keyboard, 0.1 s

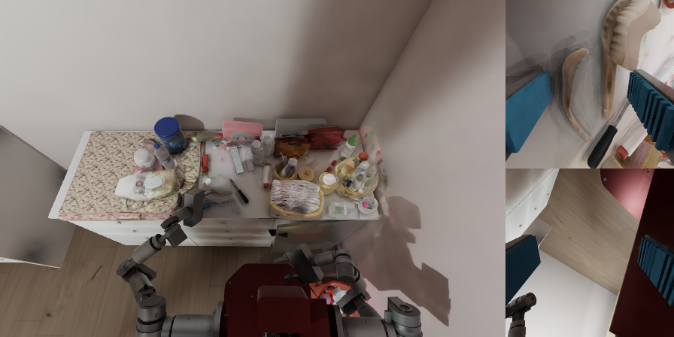R 99 1135 123, -69 72 -8, 50 38 -78, 74. L -243 1092 431, 30 75 60, 12 -65 75, 57. Camera 1128, -2 88 48, 100 2 0

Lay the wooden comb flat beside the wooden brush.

L> d3 r8 s2 i1 e3 j2 z17
